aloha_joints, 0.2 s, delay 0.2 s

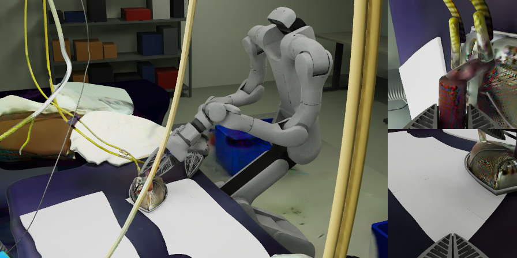R joints -92 -28 -18 -125 3 -30 30, 411 36 15, 50 71 -50, 82 -58 0, 0. L joints 76 -7 13 -119 107 4 -64, 611 144 101, 79 4 -62, -62 11 -78, 31. Camera 977 1618 826, -33 -88 -34, -94 35 0
[1.319, -0.113, 0.224, -2.075, 1.873, 0.063, -1.112, 0.26, -1.602, -0.487, -0.309, -2.177, 0.054, -0.531, 0.528, 0.00]

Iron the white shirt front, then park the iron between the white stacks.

[1.365, -0.127, 0.294, -2.032, 2.091, 0.261, -1.053, 0.00, -1.602, -0.487, -0.309, -2.177, 0.054, -0.531, 0.528, 0.00]
